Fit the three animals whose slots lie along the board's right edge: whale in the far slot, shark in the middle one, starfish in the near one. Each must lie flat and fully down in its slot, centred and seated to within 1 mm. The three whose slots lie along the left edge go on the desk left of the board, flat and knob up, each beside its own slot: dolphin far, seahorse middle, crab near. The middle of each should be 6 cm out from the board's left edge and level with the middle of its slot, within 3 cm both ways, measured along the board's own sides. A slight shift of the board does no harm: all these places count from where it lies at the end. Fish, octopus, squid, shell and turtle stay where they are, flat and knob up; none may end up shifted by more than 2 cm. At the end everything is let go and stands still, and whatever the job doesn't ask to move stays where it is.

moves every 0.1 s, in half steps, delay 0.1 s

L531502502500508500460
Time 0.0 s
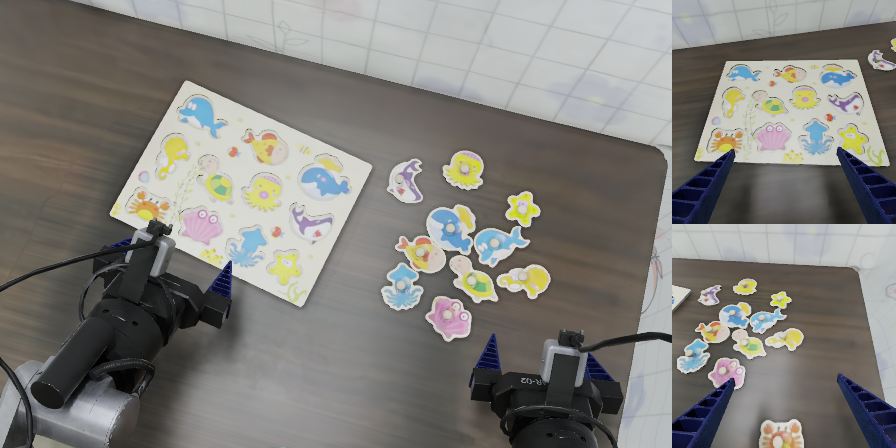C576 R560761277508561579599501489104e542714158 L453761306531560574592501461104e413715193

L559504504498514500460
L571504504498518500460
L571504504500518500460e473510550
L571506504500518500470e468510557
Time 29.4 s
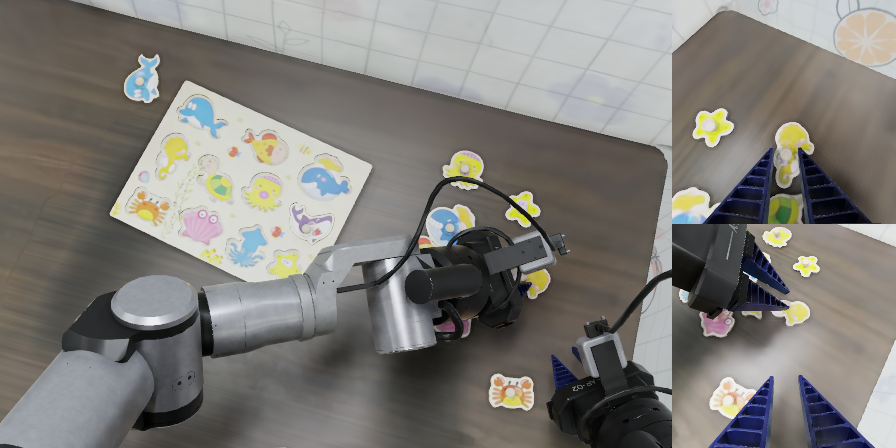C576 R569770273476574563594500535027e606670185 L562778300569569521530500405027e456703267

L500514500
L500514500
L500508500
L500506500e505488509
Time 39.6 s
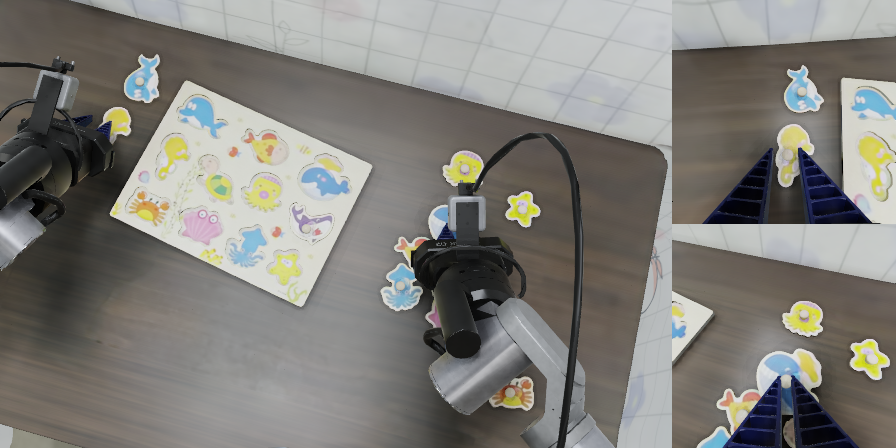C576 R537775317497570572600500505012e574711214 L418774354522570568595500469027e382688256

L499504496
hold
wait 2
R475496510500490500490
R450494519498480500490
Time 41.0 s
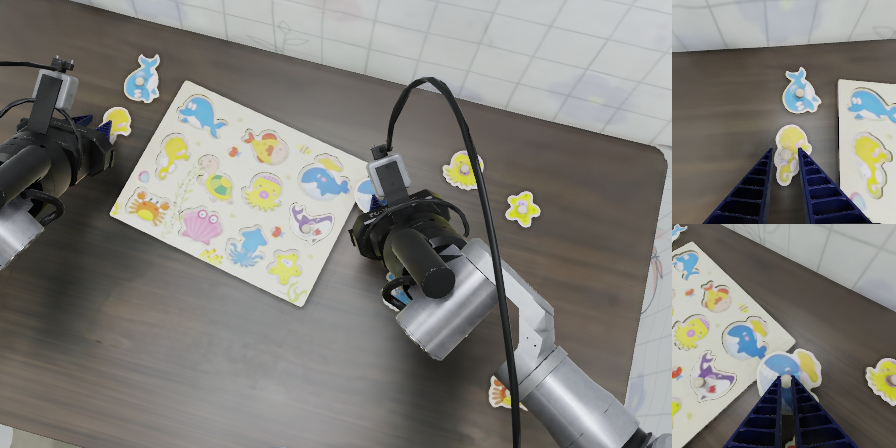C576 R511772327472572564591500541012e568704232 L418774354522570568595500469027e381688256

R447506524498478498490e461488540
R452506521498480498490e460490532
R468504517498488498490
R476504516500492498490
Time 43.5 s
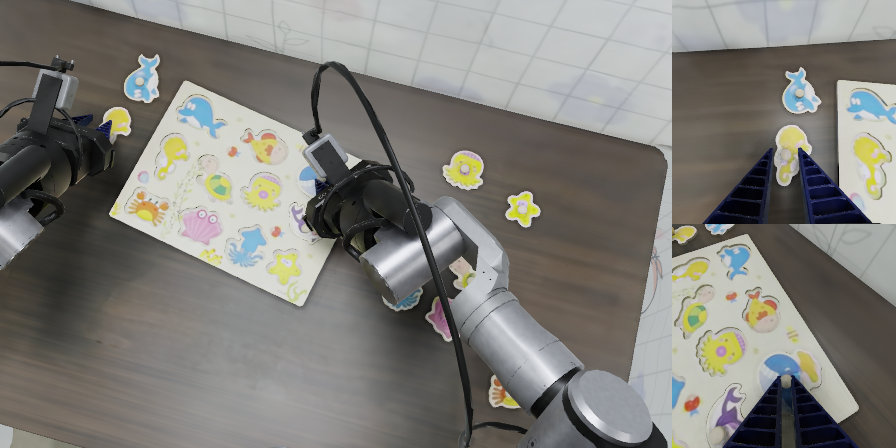C576 R493780334457571555578499562012e553700245 L418774354522570568595500469027e381688256

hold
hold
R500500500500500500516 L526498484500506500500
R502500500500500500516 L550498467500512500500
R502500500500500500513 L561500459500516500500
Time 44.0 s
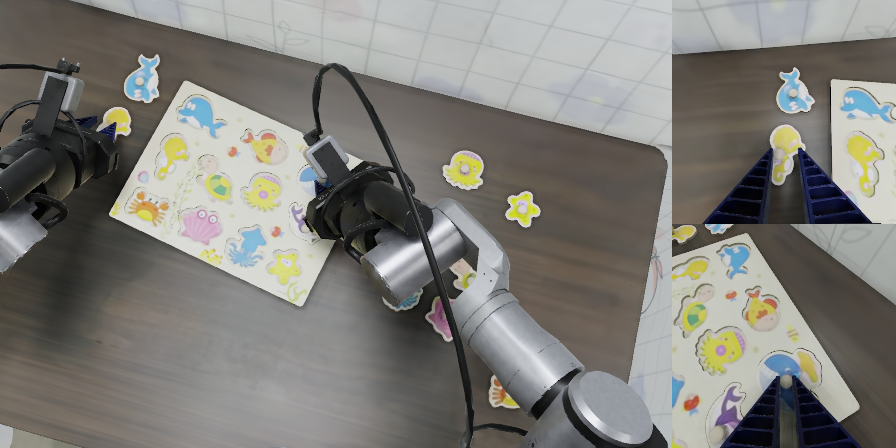C576 R493780334457571555578500562020e553700245 L421773352524570568594500466027e381688255

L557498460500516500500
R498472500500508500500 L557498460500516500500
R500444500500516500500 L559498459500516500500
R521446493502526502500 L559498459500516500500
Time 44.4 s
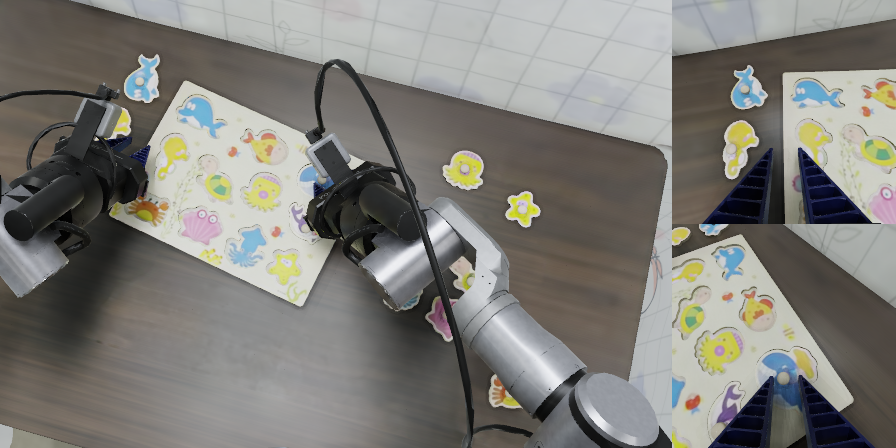C576 R494777334460572557581499558027e555700244 L433773344532569564590500455027e380689252

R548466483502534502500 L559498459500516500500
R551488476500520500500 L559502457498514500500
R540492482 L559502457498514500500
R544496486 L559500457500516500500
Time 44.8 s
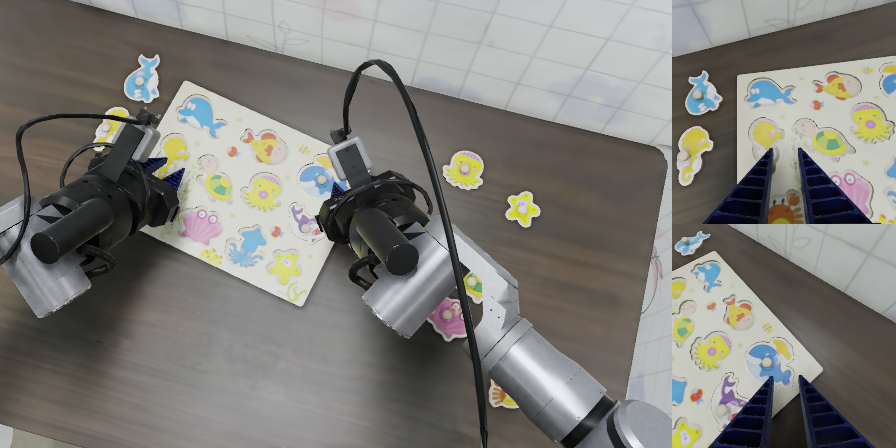C576 R504771331470571563590499544027e563703238 L447772335540570560583500445027e381691251

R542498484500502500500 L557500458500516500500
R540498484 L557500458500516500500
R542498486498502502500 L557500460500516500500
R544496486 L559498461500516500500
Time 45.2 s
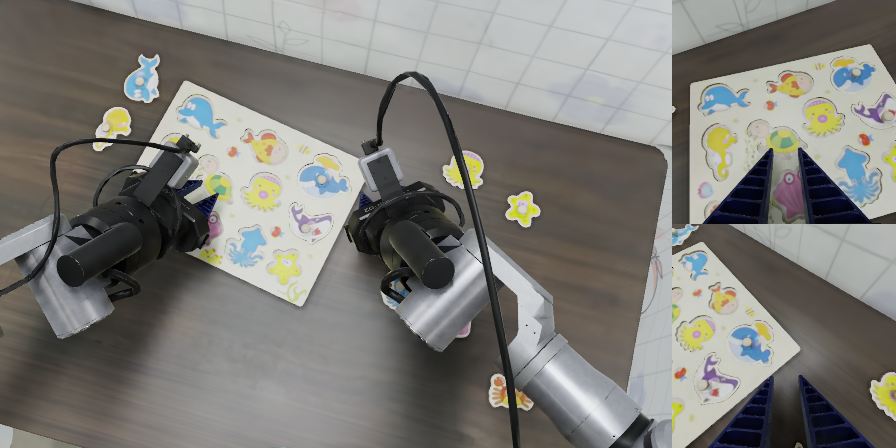C576 R511771327470572563590499543027e570702234 L458773328545570556577500437027e382693250

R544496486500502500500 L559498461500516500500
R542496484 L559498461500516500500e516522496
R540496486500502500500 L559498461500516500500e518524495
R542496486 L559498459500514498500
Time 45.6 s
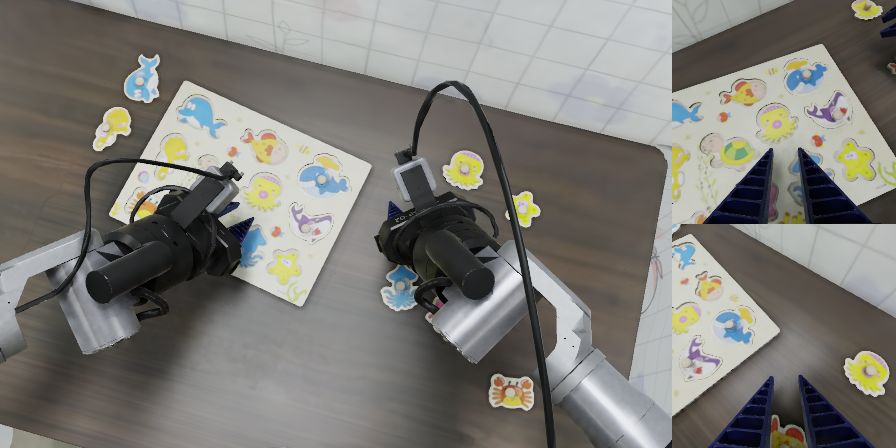C576 R522771324471572563591499542027e578700229 L472772319552570549568500427027e385697251

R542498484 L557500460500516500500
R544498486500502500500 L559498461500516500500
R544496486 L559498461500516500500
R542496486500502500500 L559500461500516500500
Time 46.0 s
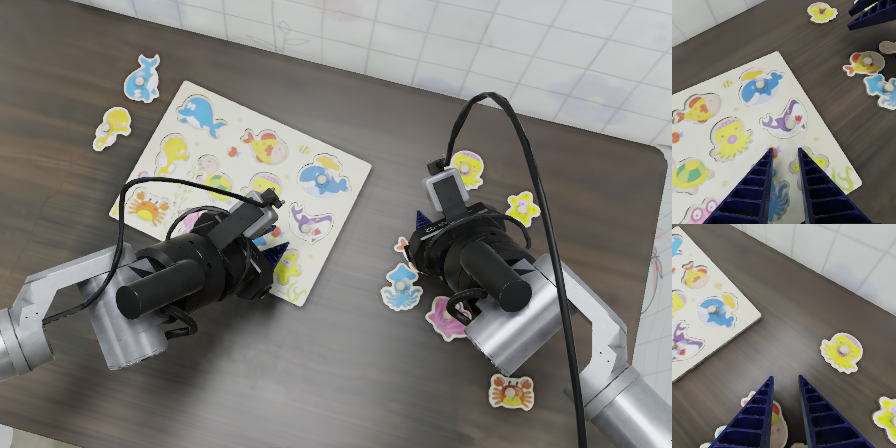C576 R531770320472572563591499542027e584698224 L484772310558570543559500420027e389701252

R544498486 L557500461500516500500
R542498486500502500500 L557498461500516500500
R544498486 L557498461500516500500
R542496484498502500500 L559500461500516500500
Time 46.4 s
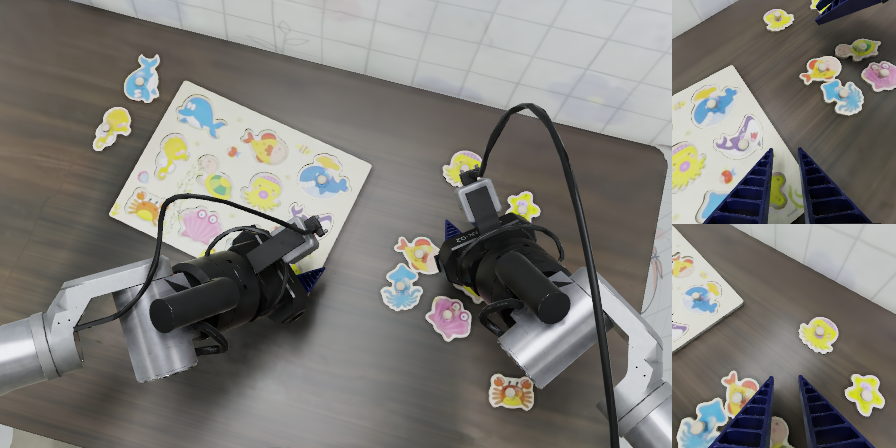C576 R539771317473572563591499541027e588695220 L495773303562570536551500414027e394704254

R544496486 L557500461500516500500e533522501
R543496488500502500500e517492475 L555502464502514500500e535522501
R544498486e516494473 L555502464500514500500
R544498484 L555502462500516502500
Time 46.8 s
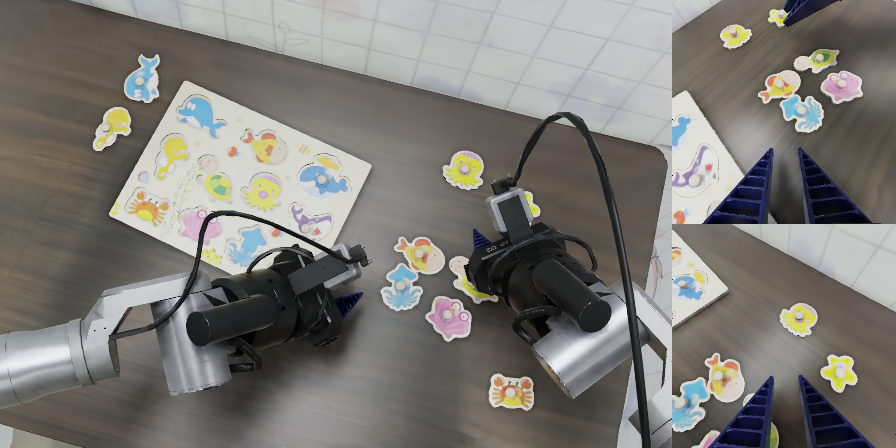C576 R548770314473573563592499540027e593692216 L507773295566569529541500409027e401708255

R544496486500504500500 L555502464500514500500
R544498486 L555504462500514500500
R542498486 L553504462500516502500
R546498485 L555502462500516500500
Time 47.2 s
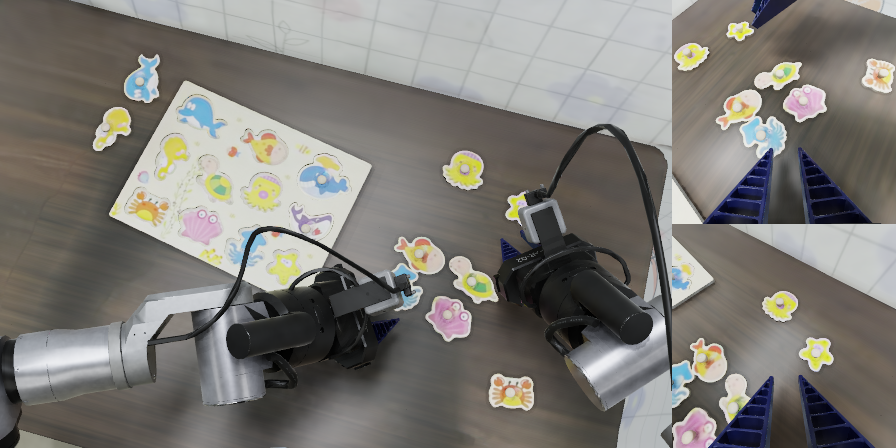C576 R557770311474573563592500538027e597689212 L519773286569569521530500405027e409710258

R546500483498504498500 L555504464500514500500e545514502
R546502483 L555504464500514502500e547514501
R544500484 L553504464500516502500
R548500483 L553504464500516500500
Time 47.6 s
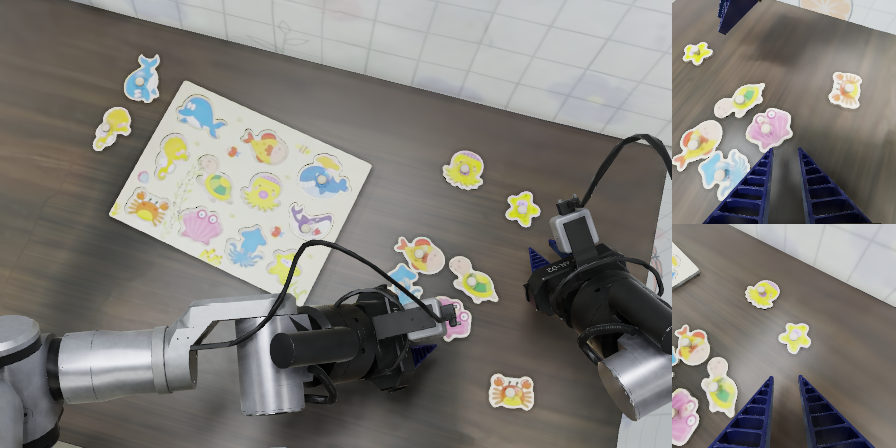C576 R567769307475573563593500537027e600684208 L533773277571570512517500401027e420713259

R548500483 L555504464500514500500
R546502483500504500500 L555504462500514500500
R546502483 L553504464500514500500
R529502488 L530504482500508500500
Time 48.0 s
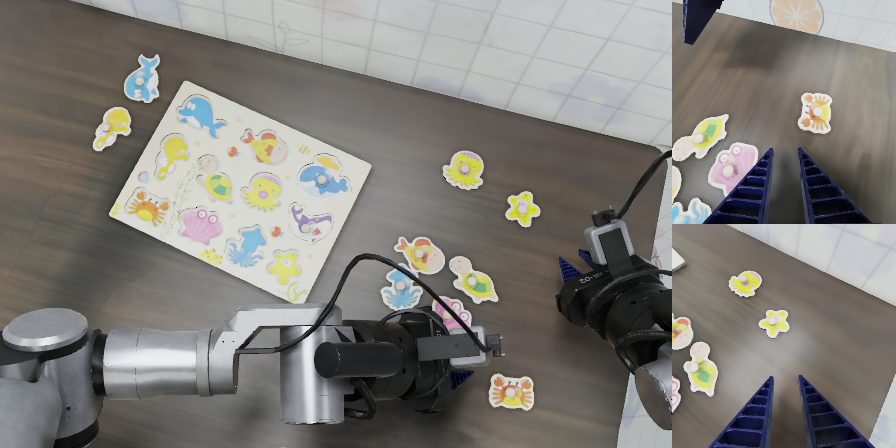C576 R575769304476573564593500536027e603680206 L543774270572569505507500400027e429713261

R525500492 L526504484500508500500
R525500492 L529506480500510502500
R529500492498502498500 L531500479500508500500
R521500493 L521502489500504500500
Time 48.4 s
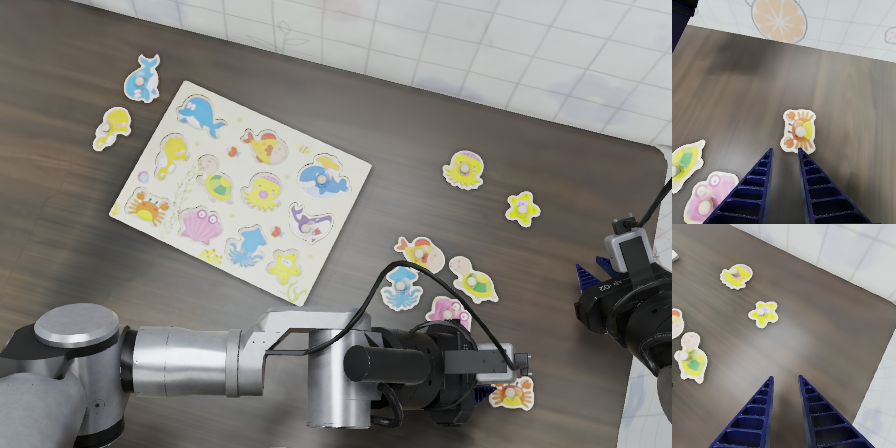C576 R580769302476574563593500536027e604678204 L550774265572569500501500400027e436713262

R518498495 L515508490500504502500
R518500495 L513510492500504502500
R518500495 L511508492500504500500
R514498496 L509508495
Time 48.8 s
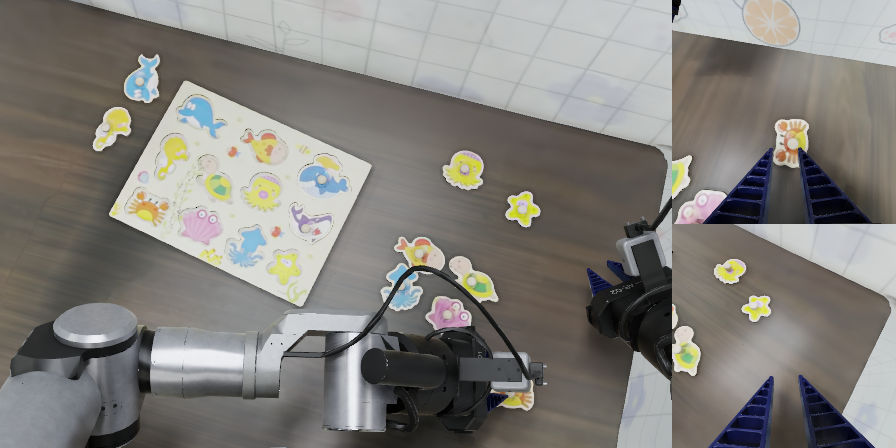C576 R583770301476574563593500536027e604677204 L554776263572570498498500400027e440712262

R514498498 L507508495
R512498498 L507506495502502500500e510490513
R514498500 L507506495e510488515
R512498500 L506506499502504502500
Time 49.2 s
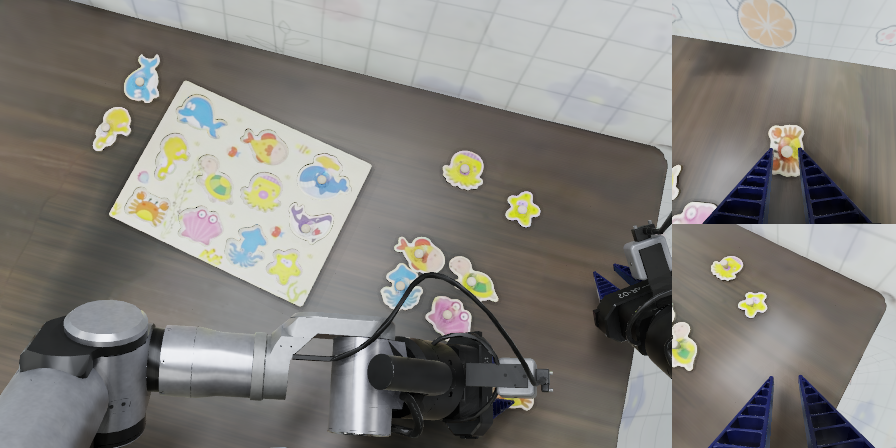C576 R585769300476574563593500536027e604676203 L556777261572569497496500400027e442711263

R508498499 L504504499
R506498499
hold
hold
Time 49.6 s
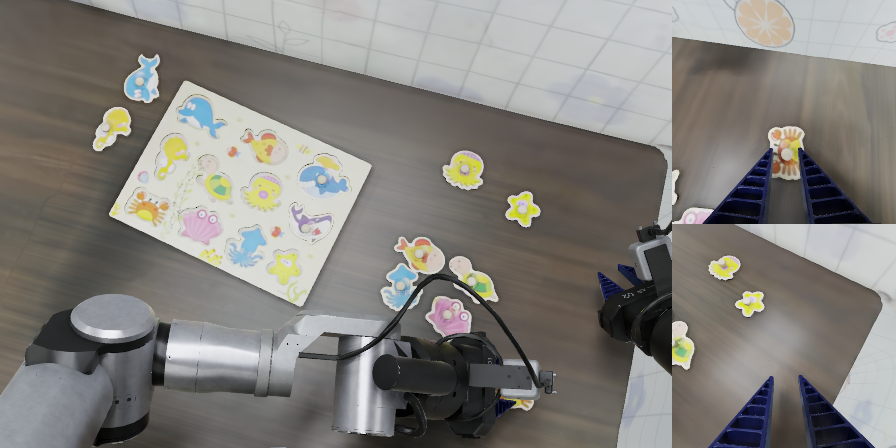C576 R586769300476574563594500535027e604676203 L556777261572570496495500400027e444710264

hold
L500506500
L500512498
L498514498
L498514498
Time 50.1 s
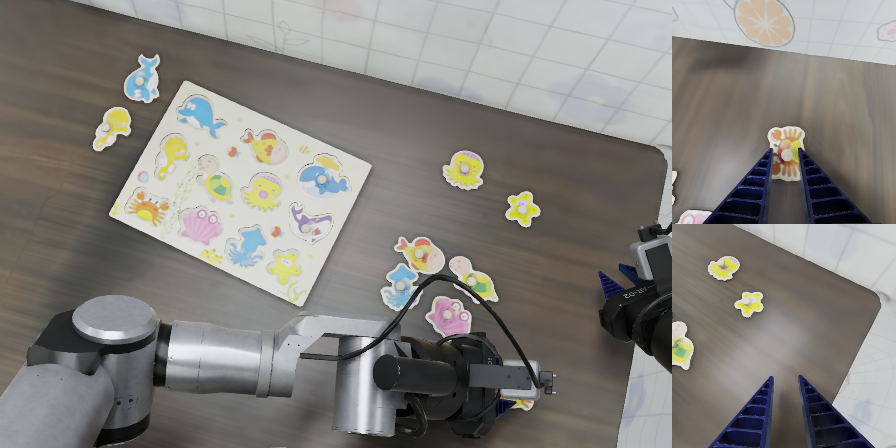C576 R587769300477574563594500535027e604676203 L556779261572570497495500400027e444711263

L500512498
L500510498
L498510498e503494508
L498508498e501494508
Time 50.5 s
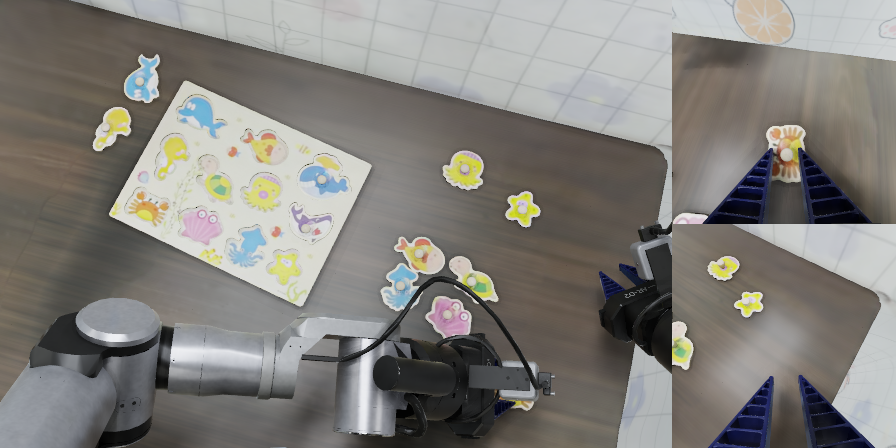C576 R587769300477574563594500535027e604676203 L557781261572570496495500400027e444711263

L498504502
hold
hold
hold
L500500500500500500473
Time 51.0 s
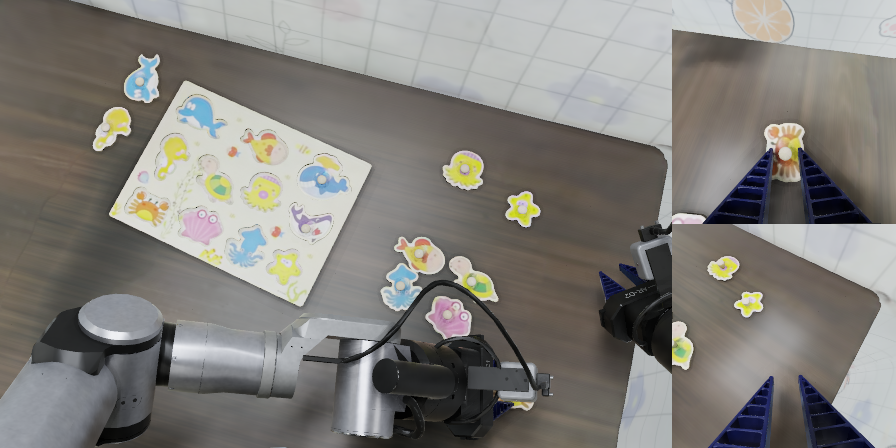C576 R587769300477574563594500535027e604676203 L556781261572570496495500400027e445710264

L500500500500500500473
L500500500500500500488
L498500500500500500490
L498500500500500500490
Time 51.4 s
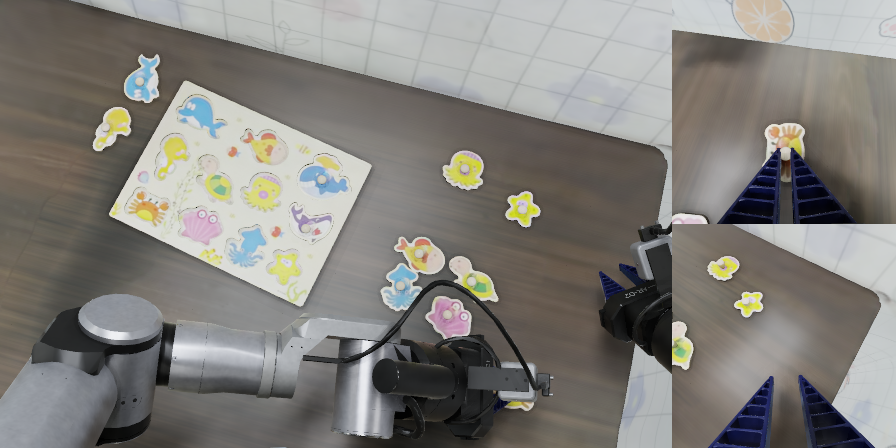C576 R587769300477574563594500535027e604676203 L556781261572570496495500400012e444710264

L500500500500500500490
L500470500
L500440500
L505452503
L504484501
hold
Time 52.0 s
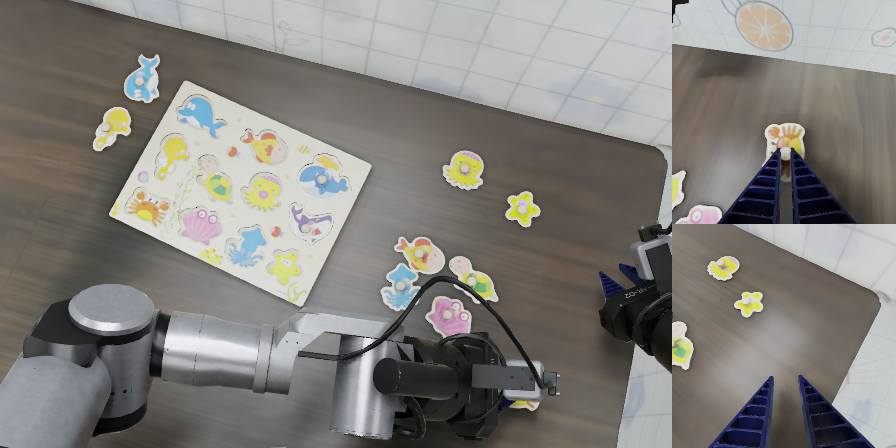C576 R587769300477574563594500535027e604676203 L556774261572570496495500400012e442709266

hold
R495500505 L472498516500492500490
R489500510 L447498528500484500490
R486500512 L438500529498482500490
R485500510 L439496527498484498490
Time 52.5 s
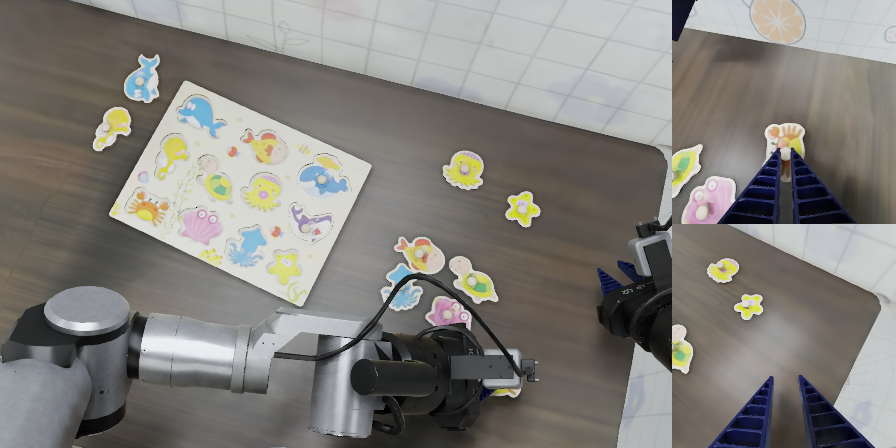C576 R586769301477574563594500535027e604676203 L549774265571570502502500400012e436710265

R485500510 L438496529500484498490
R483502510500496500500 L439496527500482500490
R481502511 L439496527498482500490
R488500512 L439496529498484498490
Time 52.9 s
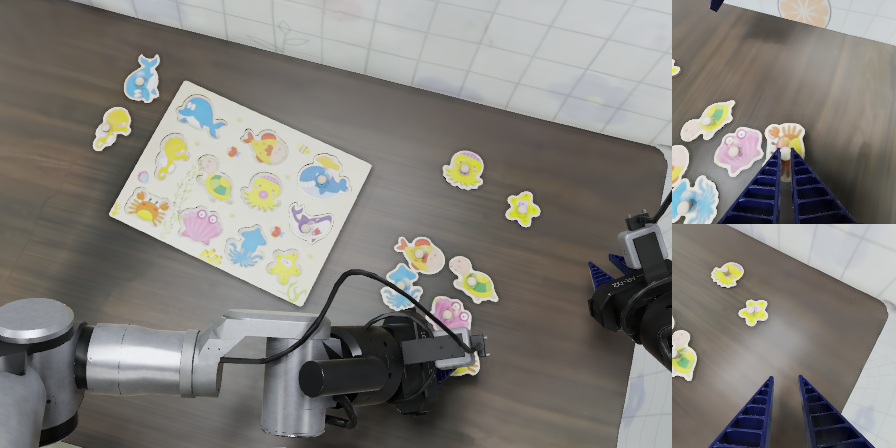C576 R583769303476574563593499536027e604677205 L536773272571570511515500401012e423711262

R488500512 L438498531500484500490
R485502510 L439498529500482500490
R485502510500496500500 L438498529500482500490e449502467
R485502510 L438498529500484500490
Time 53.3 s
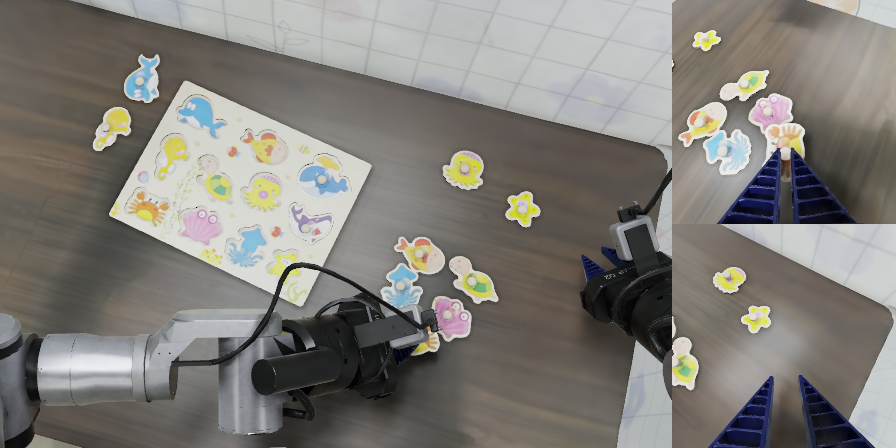C576 R580769306475574563593499537027e603678207 L521773279569570521528500404012e410711258

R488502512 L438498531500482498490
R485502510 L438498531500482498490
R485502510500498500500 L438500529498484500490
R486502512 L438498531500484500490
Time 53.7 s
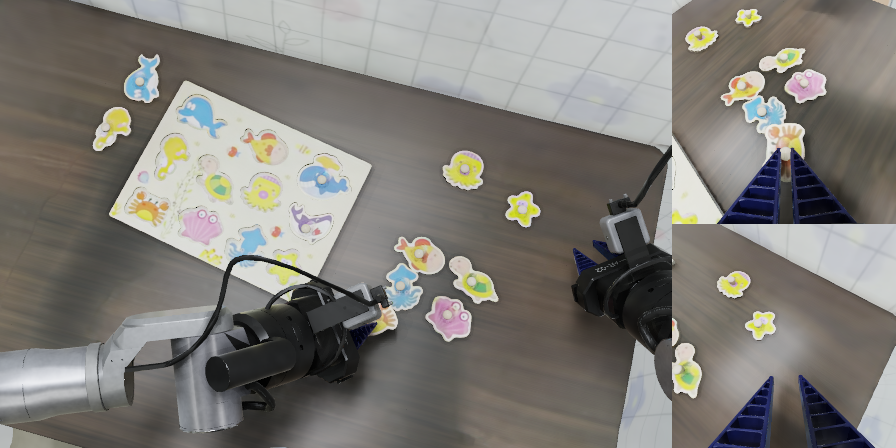C576 R578769308475574563593500538027e602679209 L509773285566570528539500408012e401709253

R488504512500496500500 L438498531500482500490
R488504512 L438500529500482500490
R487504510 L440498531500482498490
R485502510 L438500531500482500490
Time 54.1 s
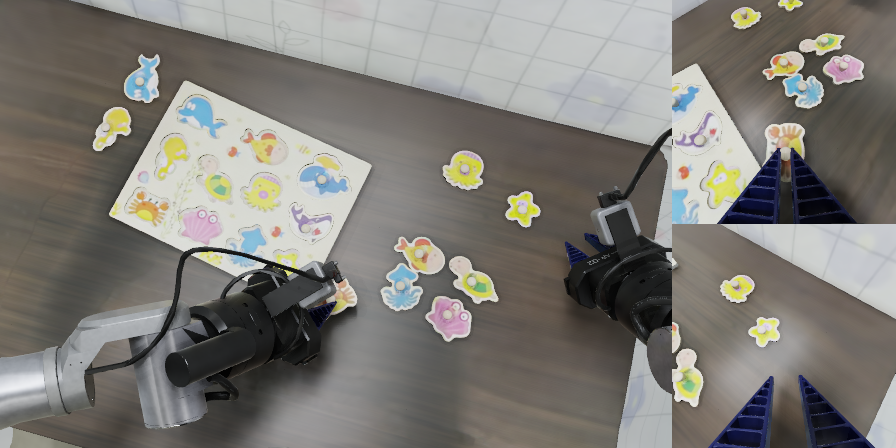C576 R576770310474574562592500539027e601681211 L496773292562570536550500414012e393706249

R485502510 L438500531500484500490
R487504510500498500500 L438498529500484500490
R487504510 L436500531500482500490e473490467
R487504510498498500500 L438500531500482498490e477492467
